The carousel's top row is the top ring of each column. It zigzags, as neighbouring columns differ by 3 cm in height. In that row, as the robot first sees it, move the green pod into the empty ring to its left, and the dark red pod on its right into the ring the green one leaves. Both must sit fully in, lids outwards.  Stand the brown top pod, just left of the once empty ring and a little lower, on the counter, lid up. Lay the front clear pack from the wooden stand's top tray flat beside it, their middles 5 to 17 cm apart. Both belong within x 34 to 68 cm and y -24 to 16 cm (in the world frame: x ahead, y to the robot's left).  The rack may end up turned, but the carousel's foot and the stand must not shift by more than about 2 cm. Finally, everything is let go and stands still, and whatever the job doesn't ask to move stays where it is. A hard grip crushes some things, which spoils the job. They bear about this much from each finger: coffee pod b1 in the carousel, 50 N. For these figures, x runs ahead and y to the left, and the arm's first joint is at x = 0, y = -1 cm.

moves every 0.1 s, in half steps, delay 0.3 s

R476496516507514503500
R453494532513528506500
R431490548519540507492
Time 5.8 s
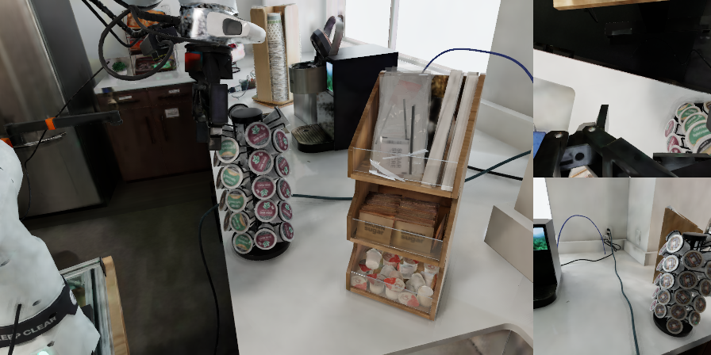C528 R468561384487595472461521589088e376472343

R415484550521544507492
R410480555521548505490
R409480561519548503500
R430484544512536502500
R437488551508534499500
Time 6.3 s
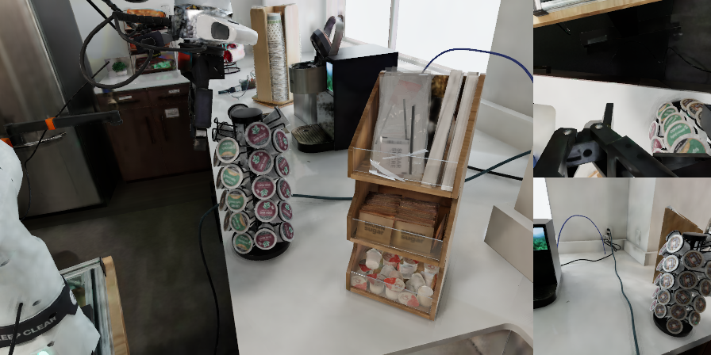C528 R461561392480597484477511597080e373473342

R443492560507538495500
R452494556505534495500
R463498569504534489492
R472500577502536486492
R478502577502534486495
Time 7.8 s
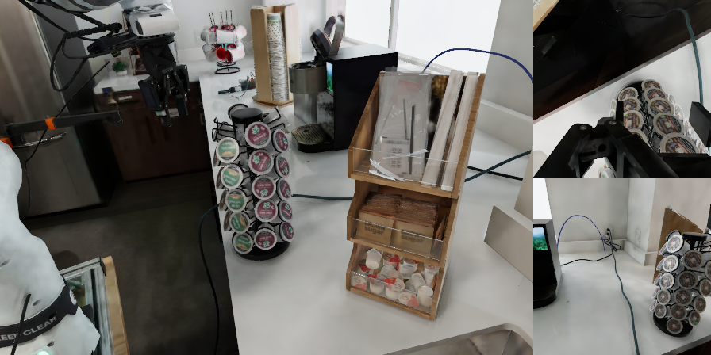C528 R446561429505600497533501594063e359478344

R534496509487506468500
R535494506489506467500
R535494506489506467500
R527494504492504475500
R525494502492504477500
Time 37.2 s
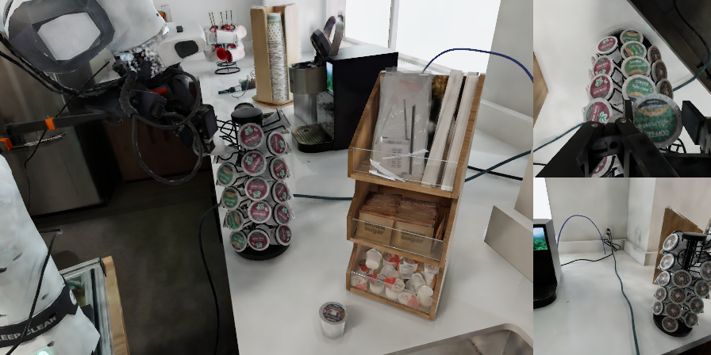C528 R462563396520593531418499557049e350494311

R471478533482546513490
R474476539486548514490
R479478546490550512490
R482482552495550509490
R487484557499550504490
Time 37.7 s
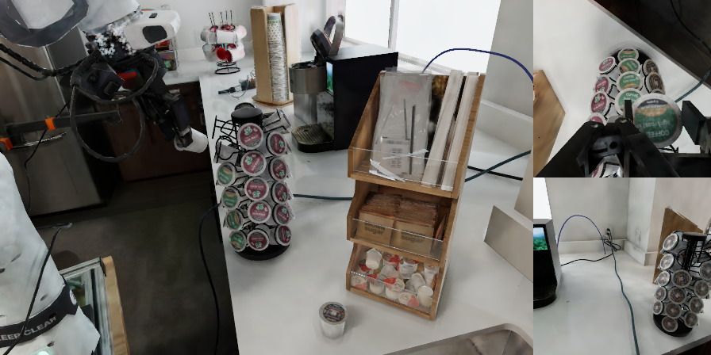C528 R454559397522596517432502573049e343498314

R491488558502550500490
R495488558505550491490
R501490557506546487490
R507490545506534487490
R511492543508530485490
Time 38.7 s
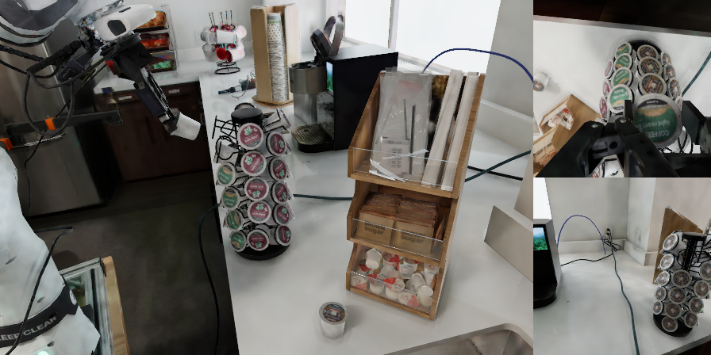C528 R448557411534594504477504597049e338496326

R511490533509518482490
R511490533509518482490
R510490527508516485490
R511490520506510489490
R511490516507506493490
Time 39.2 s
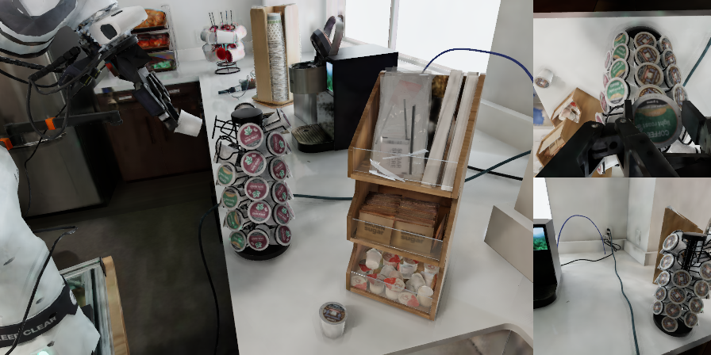C528 R449558415542591502488504599049e336497329

R508488515508502497490
R508490515508500497490
R508490515506500497490
R506492511
R503494508
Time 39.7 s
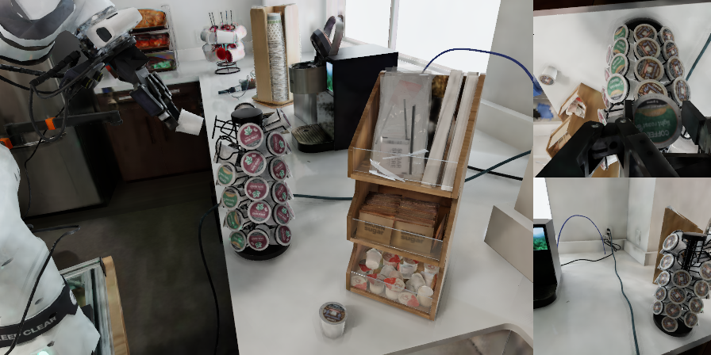C528 R449558417546589500493503600049e334499331

R501496506
R501498504
hold
hold
hold
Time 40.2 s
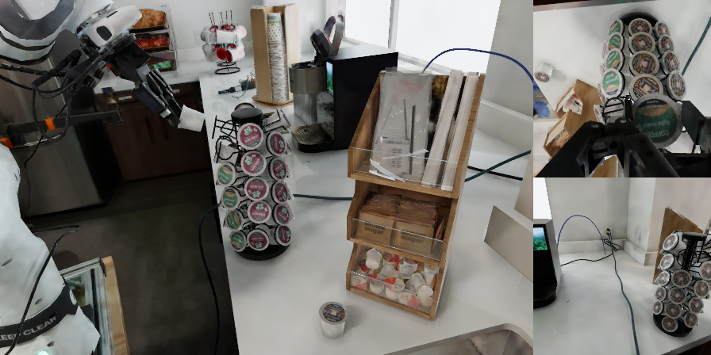C528 R450556418547588502494501600049e334499331

hold
R501504506500502502490
R500504510
R512510510
R520514511
R521514507
R521516507
R519514505
R519512505
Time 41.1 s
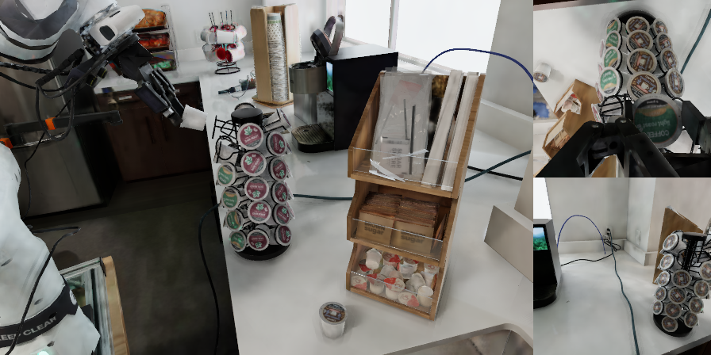C528 R452557419547588502495500600049e335497332

R513510504
R515508504
R515508504
R519508503
R514508502
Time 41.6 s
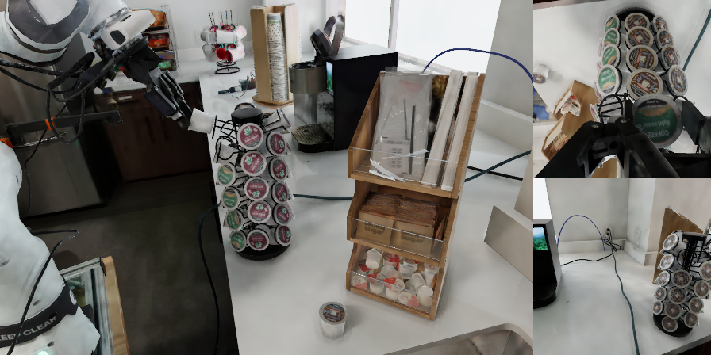C528 R455559419546589503496499600049e337494335

R510506500
R506504501496496499490
R504502501496496499490
R504500501496496499490
R504500499496496499490
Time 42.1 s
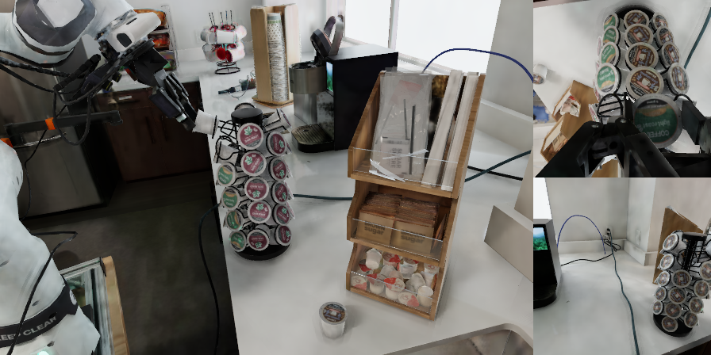C528 R457560420546589503497499600049e338493337

R504500499
hold
hold
hold
hold
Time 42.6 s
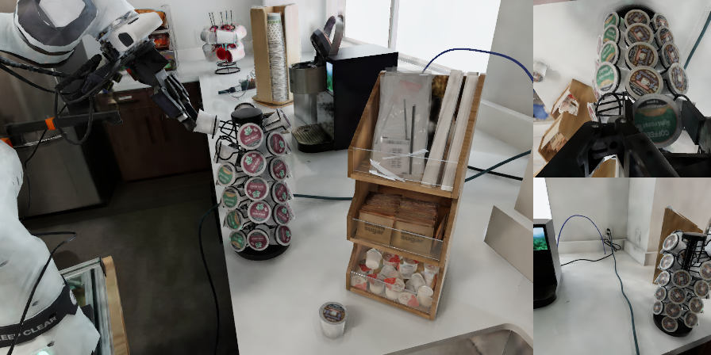C528 R457560420546589502495500600049e339492338

hold
R510506500
R518512501
R524516500
R524518500
R516514501
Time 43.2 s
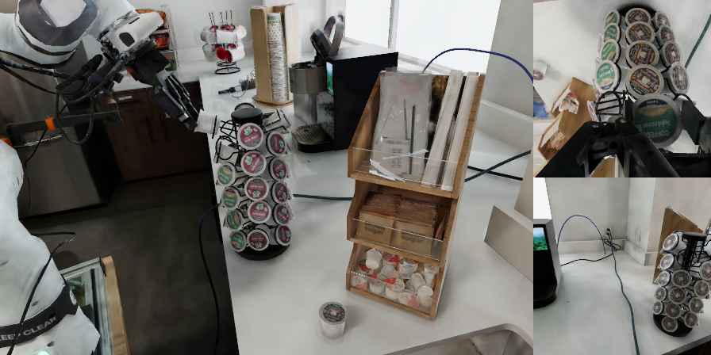C528 R458560420546589502494501600049e339492338

R512514502
R512512502
R514510502
R514510500
R512508500
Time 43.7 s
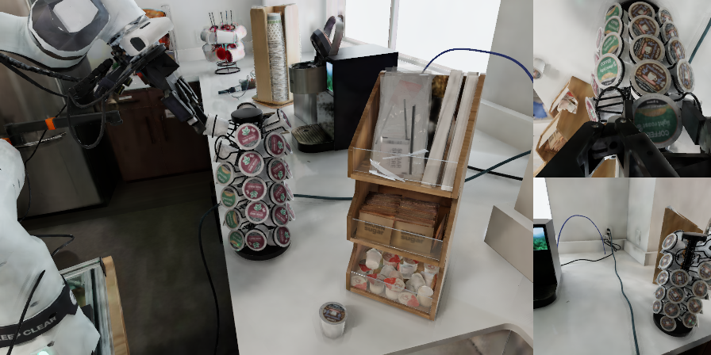C528 R462562420546589502495501600049e342489341

R506506499
R502504500
hold
hold
hold
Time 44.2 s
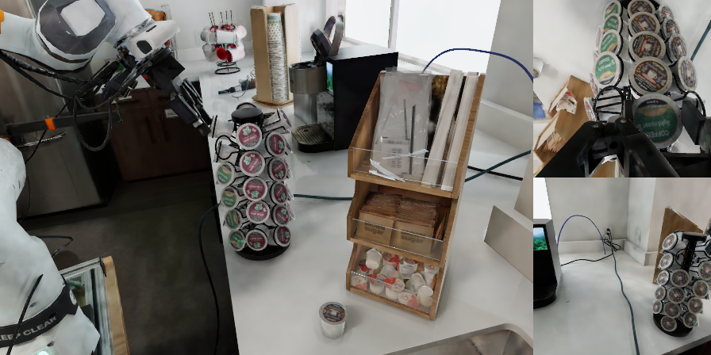C528 R464564420546589502495501600049e343488343

hold
R502502500500500500514
R502500500500500500514
R502500498500500500514
hold
hold
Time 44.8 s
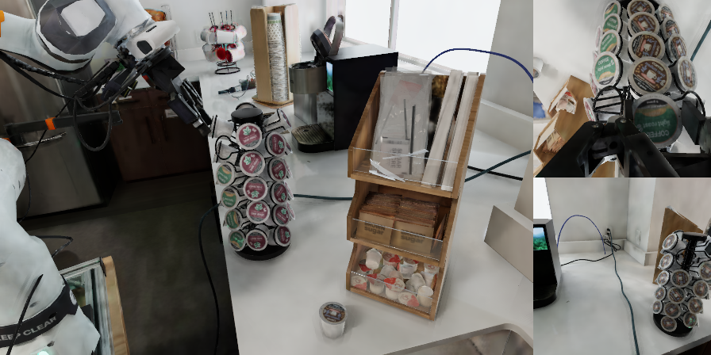C528 R464564420546589502495501600053e343488343

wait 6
R486492498
R475482498
R455466497
R436452494
R446454480498492511500
R462462468495482521500
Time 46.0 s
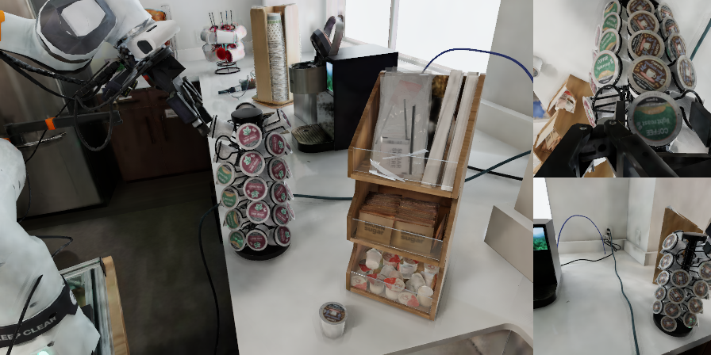C528 R463563421546589502494501600063e343488342

R481476457495472531500
R493484455492466538500
R495490456490462540500
R496492462490460540500
R500492465488458538500
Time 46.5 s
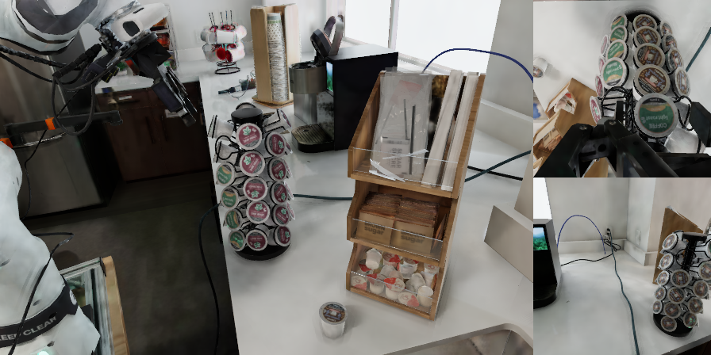C528 R457557416540592503484503599063e341491335

R504492465487456534500
R510492464487452531500
R514492463488450526500
R521494464489448522500
R523494464491448518500
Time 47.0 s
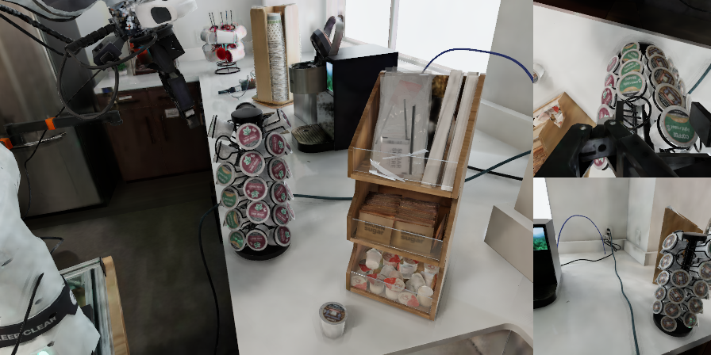C528 R459555407519598505459504591063e350485332

R527496467494448513500
R531496469498446511500
R534498472501446506500
R538498474505446503500
R542500481510448498500
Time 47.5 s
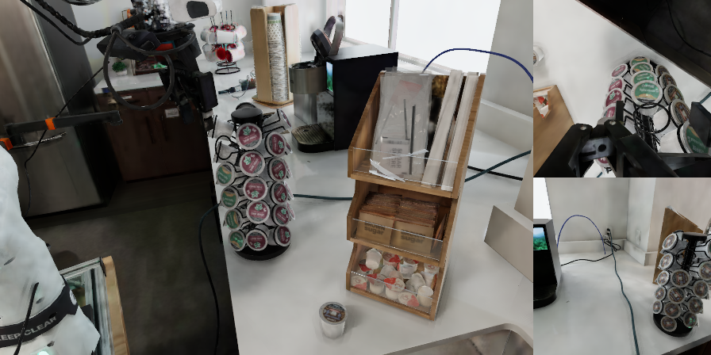C528 R465555399510599503432504573063e358481330

R546500486513448496500
R550504494519450495500
R550506498521450494500
R535506504518464497500
R532506509518468497500
